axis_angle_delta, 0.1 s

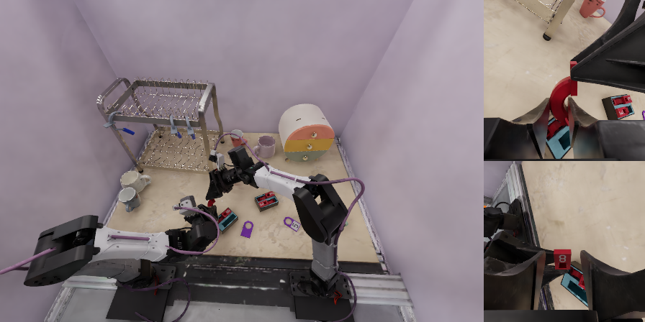R 277 98 136, -8 88 -47, 75 -26 -61, 49. L 232 99 97, 96 4 -26, 17 -85 50, 24. Camera -91 -47 801, 63 4 -78, 4 -100 -1

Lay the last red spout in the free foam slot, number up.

right rotation: 0.10 -0.88 0.46 0.1; gripper: 4.5
left position: 0.0 0.0 0.0; gripper: 1.2
